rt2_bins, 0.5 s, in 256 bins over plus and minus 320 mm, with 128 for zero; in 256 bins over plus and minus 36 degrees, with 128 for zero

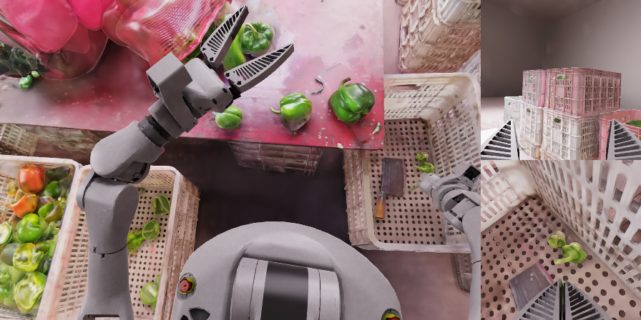R 574 -425 -235, 48 -11 -87, -52 -84 -17, 3. L 624 87 361, 74 -66 11, -67 -74 5, 108. Camera 269 19 772, 28 17 -94, 15 -98 -13

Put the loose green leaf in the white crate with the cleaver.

0 109 139 106 124 142 127 255 128 128 128 128 128 128 21
